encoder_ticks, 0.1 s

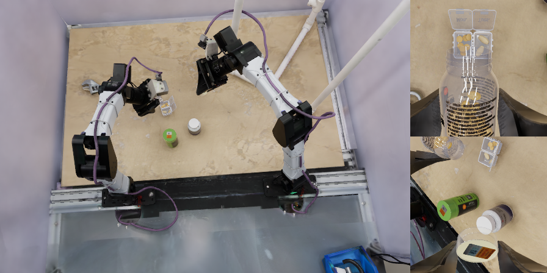R joints 29 116 114 -62 -37 11, 332 4 210, 0 69 -72, 45 -64 -62, 39. L joints -6 95 68 -46 34 63, 333 199 100, 17 -58 -80, -96 -27 -1, 51. Camera -123 19 1215, 27 -1 -96, -6 -100 -1
2379,3364,3342,1338,1625,2172,39,1975,3125,2826,1520,2432,2762,51

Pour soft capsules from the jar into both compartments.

2379,3364,3342,1338,1625,2173,0,1954,3179,2873,1462,2335,2762,9
